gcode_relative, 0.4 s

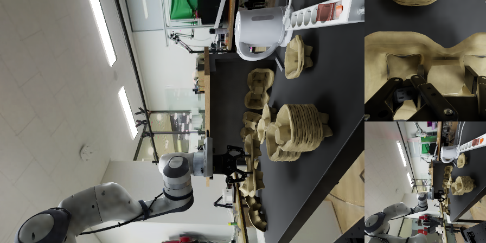R 443 72 126, -4 -6 -100, -91 42 1, 57. Camera -30 -588 298, 73 68 11, 7 9 -99

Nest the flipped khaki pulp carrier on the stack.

G91 G1 X-18.1 Y-85.4 Z31.4 A1.1 B0.3 C-38.3 S17.2
